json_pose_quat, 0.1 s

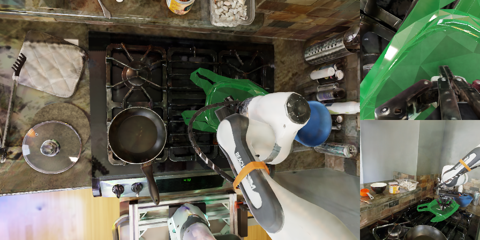R 469 -122 80, -1 0 -100, 87 49 0, 3. Camera 452 209 770, -1 -21 -98, 0 -98 21
{"arm": {"position": [0.469, -0.122, 0.080], "rotation": [0.004, -0.503, -0.864, 0.000], "gripper": 0.003}}

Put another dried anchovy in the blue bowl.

{"arm": {"position": [0.471, -0.123, 0.122], "rotation": [0.002, -0.504, -0.864, 0.000], "gripper": 0.000}}
